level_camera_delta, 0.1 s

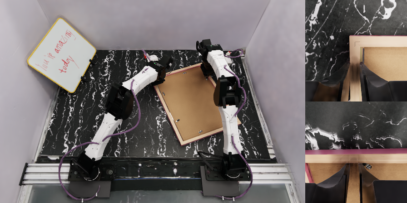R 322 929 739, 40 89 22, 29 11 -95, 14. L 12 930 686, -20 80 56, 94 -2 35, 15. Camera 957, 0 86 51, 100 0 0

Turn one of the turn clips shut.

R502478476491501496502 L499502499498500500485
